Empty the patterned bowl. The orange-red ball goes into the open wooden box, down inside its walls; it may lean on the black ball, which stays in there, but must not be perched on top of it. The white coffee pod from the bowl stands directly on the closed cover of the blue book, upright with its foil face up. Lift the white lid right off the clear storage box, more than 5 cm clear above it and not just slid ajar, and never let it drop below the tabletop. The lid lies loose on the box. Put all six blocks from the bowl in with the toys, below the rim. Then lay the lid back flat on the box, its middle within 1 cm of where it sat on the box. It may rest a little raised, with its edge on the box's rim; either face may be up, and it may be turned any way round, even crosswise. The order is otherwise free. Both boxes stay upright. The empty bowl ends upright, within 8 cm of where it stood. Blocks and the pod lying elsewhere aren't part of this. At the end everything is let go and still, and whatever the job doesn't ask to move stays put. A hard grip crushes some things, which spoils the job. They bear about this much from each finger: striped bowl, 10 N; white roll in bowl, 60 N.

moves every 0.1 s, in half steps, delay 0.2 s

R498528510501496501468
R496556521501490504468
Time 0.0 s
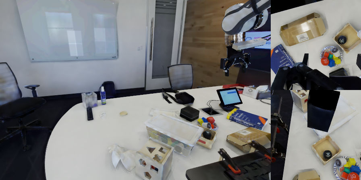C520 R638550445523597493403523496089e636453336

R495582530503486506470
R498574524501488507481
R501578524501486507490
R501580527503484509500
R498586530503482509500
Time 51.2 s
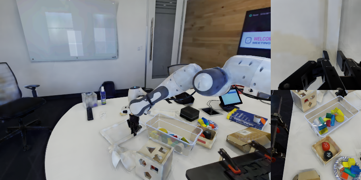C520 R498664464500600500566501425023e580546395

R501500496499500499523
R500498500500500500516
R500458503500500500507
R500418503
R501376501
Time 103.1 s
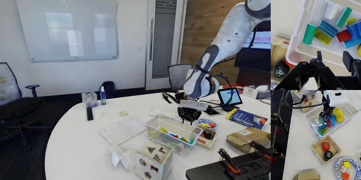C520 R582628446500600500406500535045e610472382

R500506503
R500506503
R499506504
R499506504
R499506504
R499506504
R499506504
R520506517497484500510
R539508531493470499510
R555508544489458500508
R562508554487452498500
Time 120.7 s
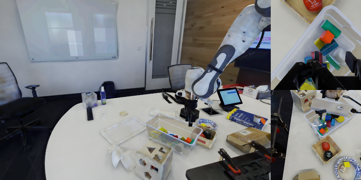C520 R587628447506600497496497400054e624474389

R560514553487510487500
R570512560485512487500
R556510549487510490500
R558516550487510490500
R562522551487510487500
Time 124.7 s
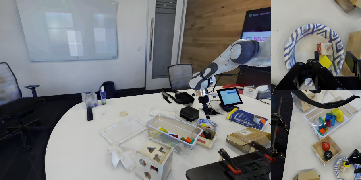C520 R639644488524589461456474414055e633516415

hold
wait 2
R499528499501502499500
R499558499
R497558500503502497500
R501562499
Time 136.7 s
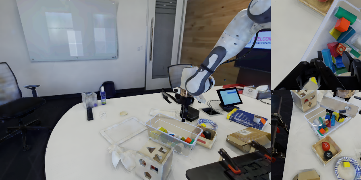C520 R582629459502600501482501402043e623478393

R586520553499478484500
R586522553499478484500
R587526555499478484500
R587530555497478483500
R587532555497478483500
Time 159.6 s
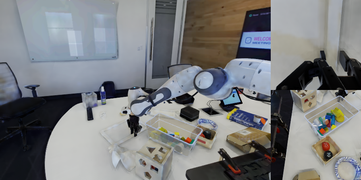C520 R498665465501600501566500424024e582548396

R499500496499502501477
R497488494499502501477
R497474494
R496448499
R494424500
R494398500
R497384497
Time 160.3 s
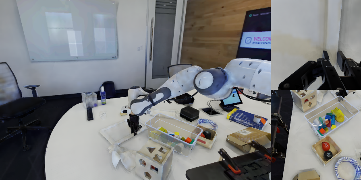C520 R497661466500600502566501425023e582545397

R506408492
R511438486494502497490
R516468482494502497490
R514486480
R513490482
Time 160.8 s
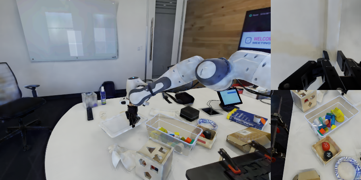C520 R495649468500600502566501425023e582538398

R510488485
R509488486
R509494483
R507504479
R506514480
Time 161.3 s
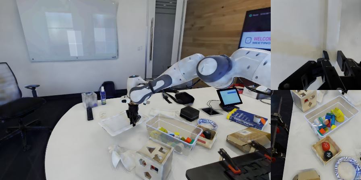C520 R496646468499600500565501424023e583535399

R502516487
R499512496
R496506504
R496502510
R496500510
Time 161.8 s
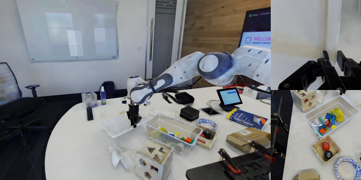C520 R497647465501600498565498424023e584533399

R497502508
R499502507
R499502507
R499502507
R499502504
R499502504
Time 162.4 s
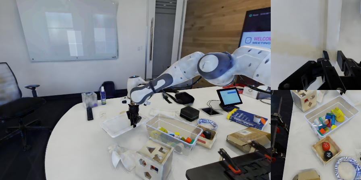C520 R497647465500600499565499424023e584533399

R499502504
R497502503
R499504501
R499504501
R499506499
R499504499
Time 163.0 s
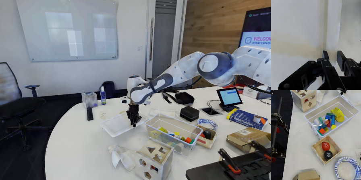C520 R497647466500600500565500424023e584533399

hold
hold
hold
hold
hold
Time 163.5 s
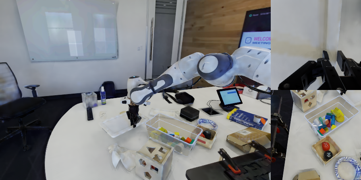C520 R497648466500600500565500424023e584534399

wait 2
R501452501
R501404501
R504358499
R509328489
R529342472494508497490
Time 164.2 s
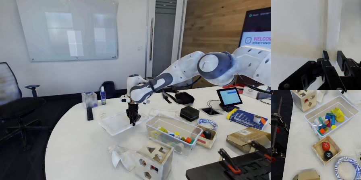C520 R495640469499600502565503424023e585529399

R547366457493516496490
R571420438490532496490
R590460426490544496490
R598486420489552497490
R601494420492554500490
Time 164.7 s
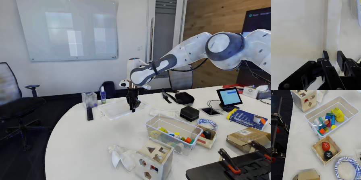C520 R499619467500600502553502415023e590511399

R604492423494556500490
R605486425497558500490
R605482425499558499490
R603478425499558499490
R603478425499558499490
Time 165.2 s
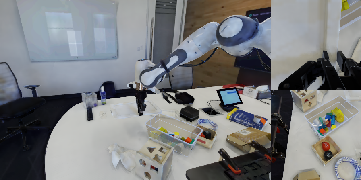C520 R511621459499600500524500403023e597498398

R601478426499560499490
R603478427500560500490
R601478429500560500490
R600478427499558501490
R600478427499558501490
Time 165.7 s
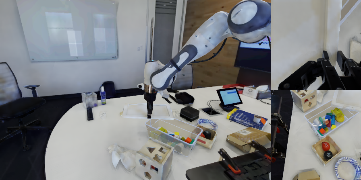C520 R526621449500600500484500401023e602486392

R598480429500558500490
R598480429500560500490
R593484429500558500490
R588488430500556500490
R568508444500540500490
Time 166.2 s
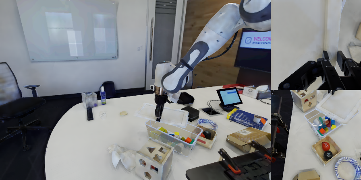C520 R541621441500600500450500414023e606478386

R549524455501526501490
R530534465501516501490
R520534472500512500490
R512532477500508500490
R509530483
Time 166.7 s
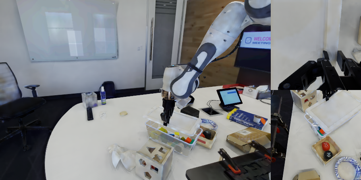C520 R547626436500600500438500422023e607476384

R506526486
R507522487
R506520489
R506520492
R504520493
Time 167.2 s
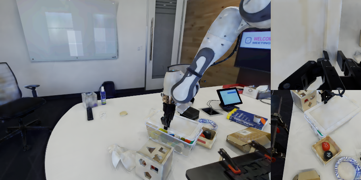C520 R548631435500600500437500423023e605478386

R504516493
R501510493
R500504494
R500500494
R501500496
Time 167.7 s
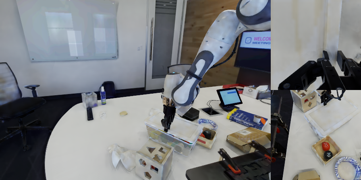C520 R548633435500600499436500423023e604480387

R501500496
R503500494
R503500494
R503500494
R504500496
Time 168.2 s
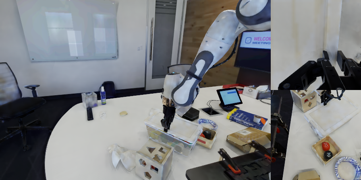C520 R548633435500600500436500423023e603480387

R504500496
R504500496
R503498497
hold
hold
hold
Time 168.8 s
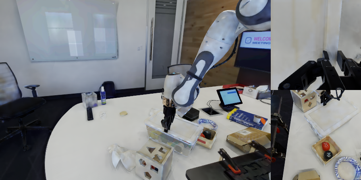C520 R548634434500600500436500423023e603480387

R501502496
R503508492
R503508492
R503506494
R500512497
R499518501
R497518500
R497516500
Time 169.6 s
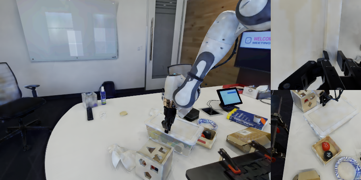C520 R549635433500600500436500423023e603480387

R496512501
R496508504
R496506504500500500523
R496504504500500500523
R496504504500500500523
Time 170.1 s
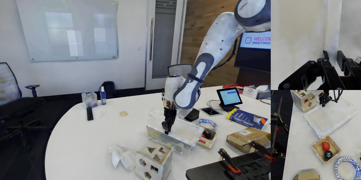C520 R549636433500600500436500423027e603481387

R496504504500500500516
R497466503500500500507
R499428501
R500386500499500499540
R506354492496500499540
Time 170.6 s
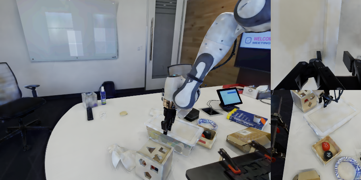C520 R548635434499600501436500423047e604479386

R513334485496498499540
R521328479494496497530
R529374472494496497521
R530422468494496497512
R529466466494496497500
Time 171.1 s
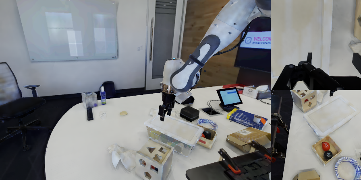C520 R545610437499600503435501424086e610469377

R526490466492494497500
R521496471492496497500
R517494475493496499500
R513490482494496500500
R510488487
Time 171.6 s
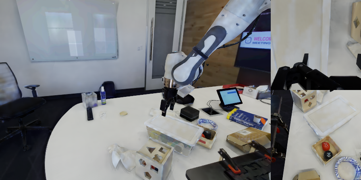C520 R547607435500600501435501424089e613465372

R507488493
R503492497
hold
hold
R499504501
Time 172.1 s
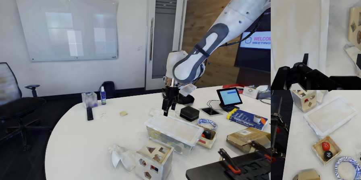C520 R549605433500600500437500423089e614464371

R499504501
R497504503
R497504503
R497504503
R497504503
R497504503
R497504503
R497504503
R497504503
R497504503
R497502503
R499502504
R497500506
R497500506
R497500506
R499500504
hold
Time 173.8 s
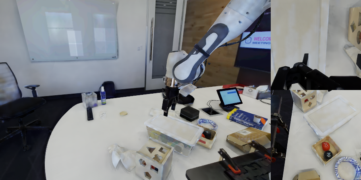C520 R549605433500600500437500423089e614464371

done
